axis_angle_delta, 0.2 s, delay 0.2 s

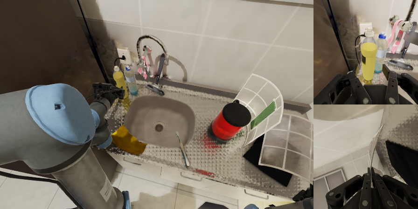R 347 -585 141, 96 -28 1, 12 36 -93, 4. L 601 353 165, 90 12 -42, 13 -99 -1, 68. Camera 152 3 792, 53 13 -84, 24 -97 0

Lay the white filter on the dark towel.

right position: -0.2 0.7 -5.7; rotation: -0.48 0.52 -0.70 2.0; gripper: 0.0
left position: 0.0 0.0 0.0; gripper: 6.8
